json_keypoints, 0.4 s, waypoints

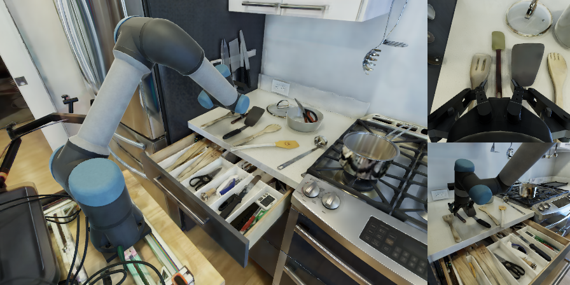R 765 208 47, 45 1 -89, 2 -100 0, 55. Camera -68 -505 632, 55 60 -58, 72 -69 -3
{"arm": {"points": [710.7, 206.3, 154.4, 763.9, 245.4, 47.4, 765.5, 170.1, 47.2]}}

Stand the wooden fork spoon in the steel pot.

{"arm": {"points": [706.4, 206.1, 177.6, 759.3, 245.1, 70.5, 761.1, 170.6, 70.2]}}
